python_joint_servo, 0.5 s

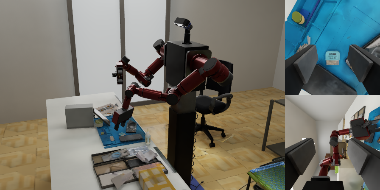R joints 140 -90 64 79 87 -55 -138, 473 -83 336, 21 98 0, 0 0 -100, 56. L joints -130 -115 116 -51 -7 79 23, 547 126 56, 18 -29 -94, -85 -53 0, 52. Camera 953 1673 862, -33 -88 -34, -94 35 0
right.servo_j([2.444, -1.563, 1.116, 1.382, 1.511, -0.965, -2.401])
right.gripper.move(0.056)
left.servo_j([-2.264, -2.007, 2.028, -0.894, -0.124, 1.376, 0.395])
left.gripper.move(0.052)

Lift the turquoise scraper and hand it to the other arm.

left.servo_j([-2.230, -1.993, 2.029, -0.899, -0.121, 1.347, 0.418])
left.gripper.move(0.051)
